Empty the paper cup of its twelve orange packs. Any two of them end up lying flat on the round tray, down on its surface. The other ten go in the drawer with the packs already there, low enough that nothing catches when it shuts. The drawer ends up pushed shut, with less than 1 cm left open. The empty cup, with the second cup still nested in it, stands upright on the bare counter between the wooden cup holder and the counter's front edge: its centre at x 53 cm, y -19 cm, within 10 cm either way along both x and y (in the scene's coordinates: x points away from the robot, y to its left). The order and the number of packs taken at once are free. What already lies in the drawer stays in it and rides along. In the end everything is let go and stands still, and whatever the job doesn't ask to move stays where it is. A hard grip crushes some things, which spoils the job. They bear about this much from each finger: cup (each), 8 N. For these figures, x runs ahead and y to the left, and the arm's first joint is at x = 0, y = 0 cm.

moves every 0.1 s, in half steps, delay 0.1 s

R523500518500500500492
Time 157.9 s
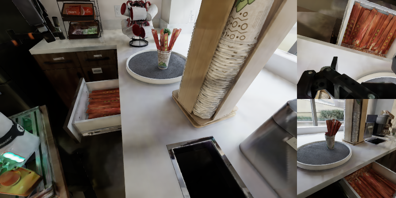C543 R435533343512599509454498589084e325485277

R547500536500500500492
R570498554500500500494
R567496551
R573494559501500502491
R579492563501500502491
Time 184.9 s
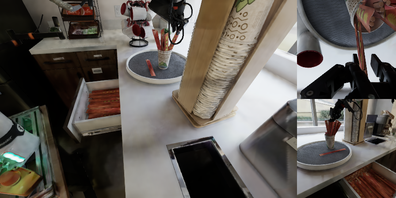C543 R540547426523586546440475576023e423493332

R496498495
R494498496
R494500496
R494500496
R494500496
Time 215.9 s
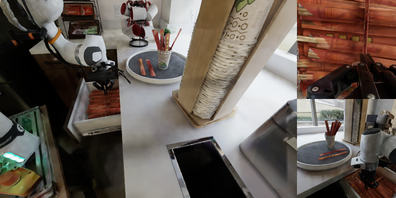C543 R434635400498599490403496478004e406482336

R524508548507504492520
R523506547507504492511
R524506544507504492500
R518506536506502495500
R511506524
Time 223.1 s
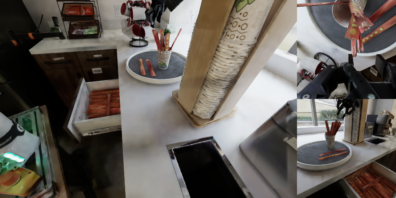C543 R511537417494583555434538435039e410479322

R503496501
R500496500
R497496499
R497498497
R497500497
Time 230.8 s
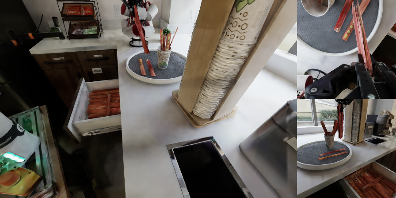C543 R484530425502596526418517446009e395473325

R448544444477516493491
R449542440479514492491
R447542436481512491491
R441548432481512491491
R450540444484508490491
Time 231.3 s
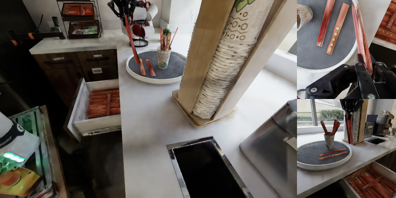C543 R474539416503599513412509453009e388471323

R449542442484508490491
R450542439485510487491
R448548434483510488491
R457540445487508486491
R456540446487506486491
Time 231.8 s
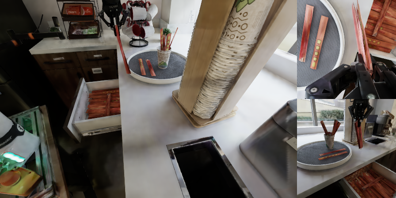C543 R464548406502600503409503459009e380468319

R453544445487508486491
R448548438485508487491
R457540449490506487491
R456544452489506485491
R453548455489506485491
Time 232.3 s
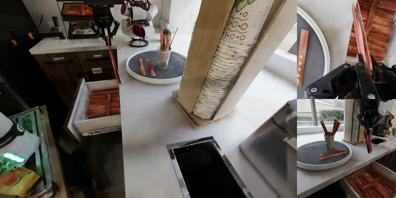C543 R455556397502600494407500464009e373467315

R446556454487506486491
R457546463490504487491
R456548467490502487491
R455552470490502487491
R449562470490504487491
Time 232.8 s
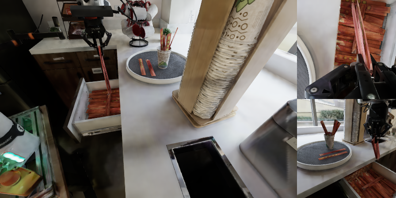C543 R445566391502599487405498470009e368467313

R459552477492502486491
R458554480492502486491
R457556482493502485491
R451562483492502486491
R461552487493500485492
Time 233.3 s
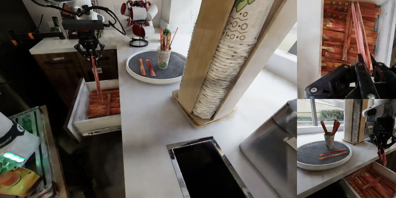C543 R435577387501598481403496475009e365467312

R461554487494500487491
R461558487494500487491
R456566485492500488491
R466556489494498487491
R479566492495498489491
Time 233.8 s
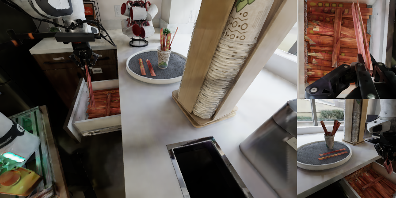C543 R425588384502597475402496479009e365467313

R494578492496498491491
R502574495497498493491
R506586499497496493491
R510592507497496493492
R510572508499496494491
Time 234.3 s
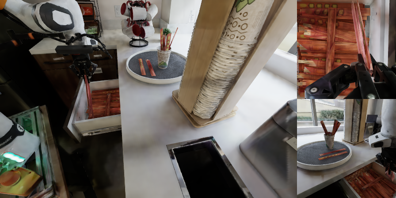C543 R422600382503596472402497481009e369467317

R505566526500496496492
R503560545502494495492
R499566562506494493492
R497574576509494496492
R496576574510494498492
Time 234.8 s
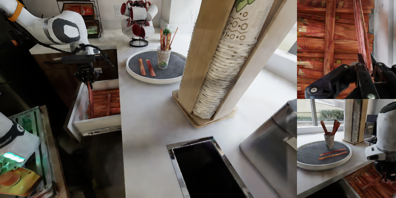C543 R421612385504596471402499482008e380469324

R495584571509494500492
R495582566509494500492
R495578562509494500492
R496566554509494500492
R499558547511494500492
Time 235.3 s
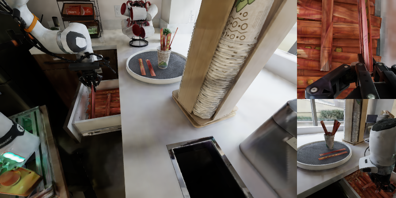C543 R420624393503596473402499482008e392474332

R498550540510494498492
R499544536510492498492
R500538533508492499492
R499532531507492497492
R501528530507494497493
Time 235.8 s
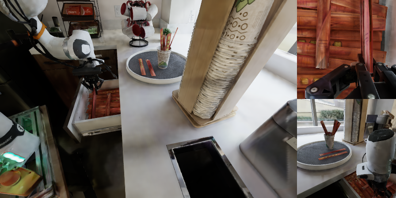C543 R419631396502597475402498482008e398478337

R501528530507492497493
R502528530507492497493
R502524528507492497493
R503518527507492497523
R503512525507492497523
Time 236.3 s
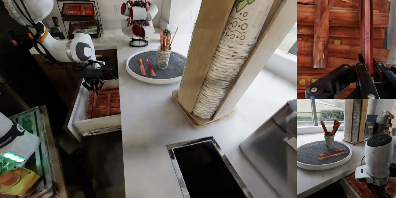C543 R419635397502597476402498483008e400481339

R504508524507492497522
R503506521507492497513
R502506519507492497500
R499504513505494498500
R499504507
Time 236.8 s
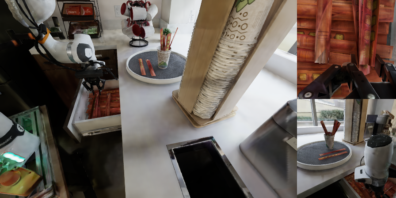C543 R420636399503598479402499480031e401481340

hold
hold
hold
hold
hold
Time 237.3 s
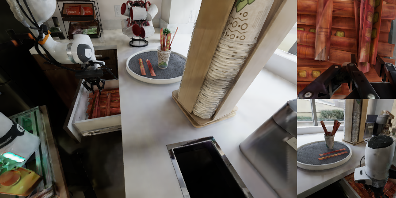C543 R419636400504598480402500479031e401481340

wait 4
R499464498
R499432498
R506384499
R511346495500502500500
R540330491508506499493
R564332491517512499493
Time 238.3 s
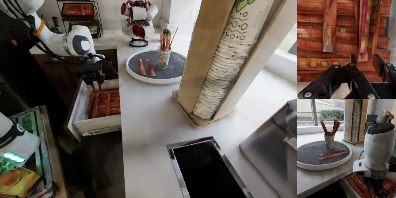C543 R421624403504598482402501482030e395477335

R585346488526518499495
R596362485529520500500
R600374488531522501500
R600380494533522500500
R602380507536522501500
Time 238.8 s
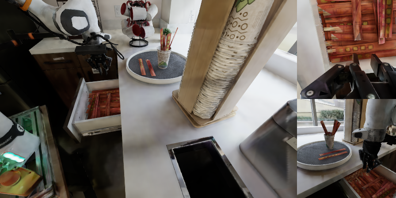C543 R439598405505600499400505497023e381469322

R603380515538522501500
R606380520538522501500
R607380522539522500500
R606382525539522500500
R606382526539522500500
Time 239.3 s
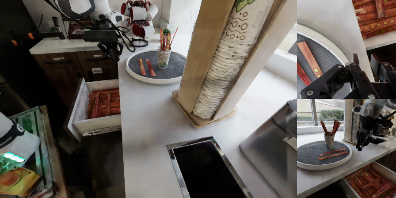C543 R461576407508597521402505517023e377468317

R609382527539522500500
R610384529539520500500
R613386532539520500500
R618390537539520500500
R623396543539520500500
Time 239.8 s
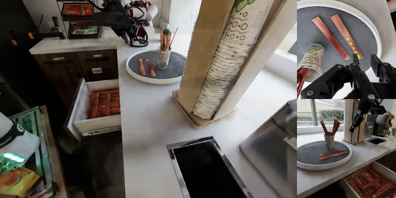C543 R482554410516590541407501536023e379468316

R628402545539520500500
R633410552539518500500
R639414554539518500500
R629432556535514500500
R618448556530512499500
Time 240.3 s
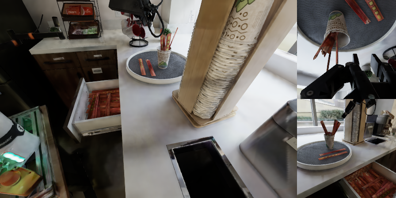C543 R504535415526578557414492550023e387469318

R609460556527510501500
R583472548521506502500
R578492550516504502500
R579508554514502502500
R583520561512502501500
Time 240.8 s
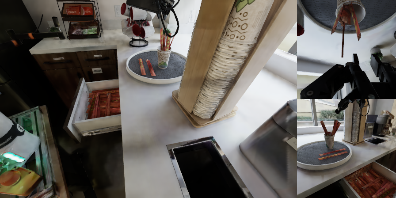C543 R521530421531571563417487555023e399474322

R569520556510500502500
R563524557509500500500
R554522552507498501500
R546518547
R541516541
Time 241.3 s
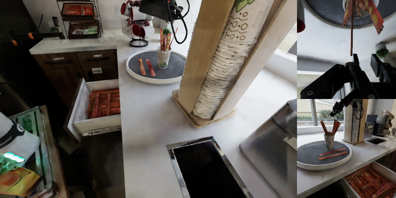C543 R531535428532569565418485556023e409480327

R535512534
R529510531
R526508528
R522508525
R520508524
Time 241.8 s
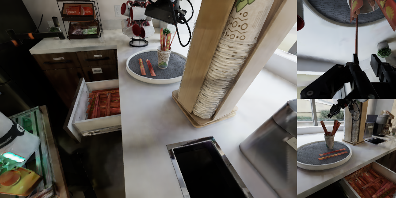C543 R536538432532568566418484555023e415485330

R520510524
R516508521
R513504518
R508502514
R507500510
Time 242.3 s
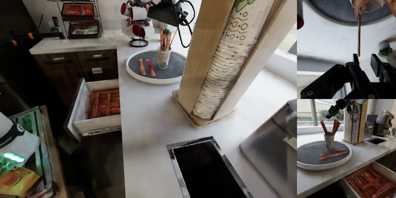C543 R539539434532568566418484555023e417487331

R504500509
R504500509
R501500508
R501502506
R499502503
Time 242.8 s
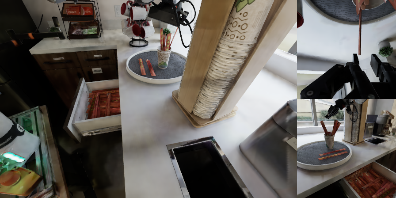C543 R540539435532567567418484555023e418488332

hold
hold
hold
hold
hold
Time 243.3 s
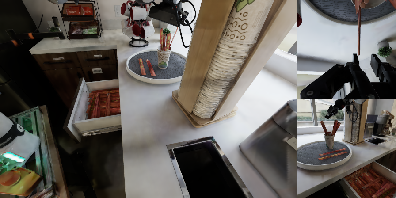C543 R539539435531568567418484554023e419489332

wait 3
R506518513
R512532525498500501500
R517542536
R517542543498500501500
R517534543
R519526537
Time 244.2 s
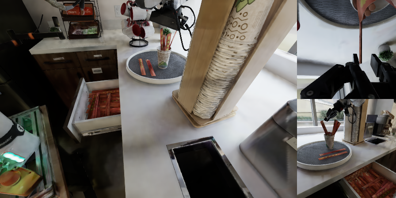C543 R540545438529569566418483554023e421492334

R519518533
R517514527
R516512526
R513510525
R513510525
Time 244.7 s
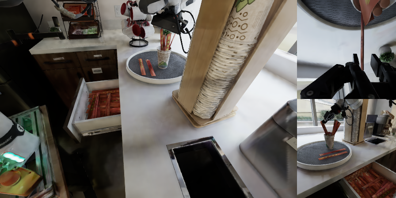C543 R542549442529570566418483554023e424496337

R512510521
R510506517
R508504514
R508500512
R507500510
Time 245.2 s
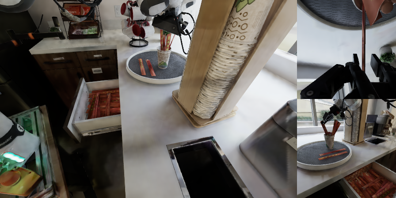C543 R543550444529569566418483554023e425499338

R506500508
R504500509
R503500507
R503500507
R503500503
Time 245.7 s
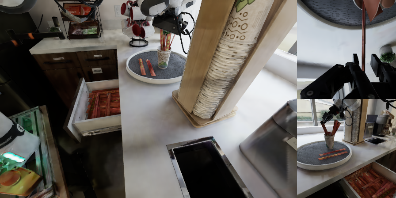C543 R543550445529569566418483554023e425499339

R504498500
R504498498
hold
hold
hold
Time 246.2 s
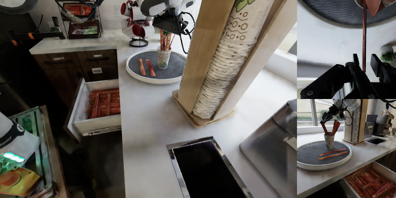C543 R544550445530569566418484555023e425499339

hold
hold
R498502501500500500477
R498502501500500500477
R498502501500500500479
R498502501500500500489
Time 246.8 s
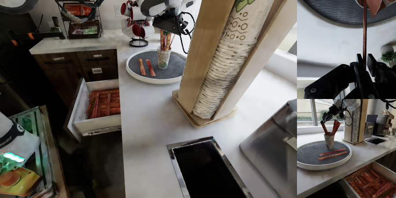C543 R544550445530569566418484555008e425499339

hold
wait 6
R503484503
R510468507
R520436515
R531410521
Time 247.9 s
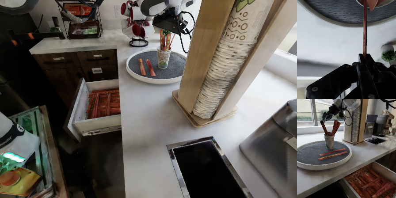C543 R544549446531568566418484555004e425500340

R535386519504498498496
R537376514509500496496
R535370504516500491496
R531366495518502487496
R521406493514500492496
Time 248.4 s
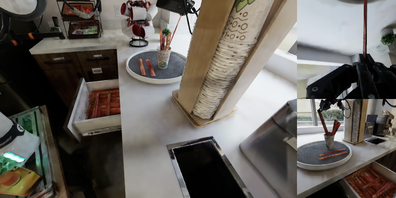C543 R549527448535563569418485556004e427503341

R512444492510500498496
R505474496507498501496
R501488497505498502496
R501490497503496503496
R501490497503496503496
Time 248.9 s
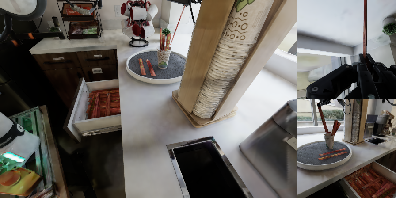C543 R551519447538559571418486556004e427503341

R501492497
R499496498
hold
hold
hold
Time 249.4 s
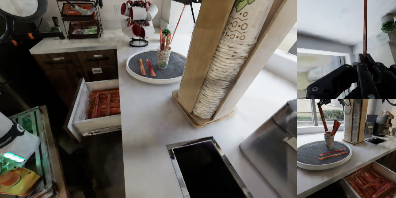C543 R552517447537559572418483555004e428503340

hold
hold
hold
hold
hold
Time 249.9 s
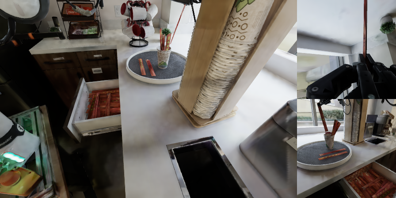C543 R551518447536559572418484554004e428504341

R471502509494496501496
R442504518487490501496
R436502518485490500496
R418502517480488500496
R408506511476486500496
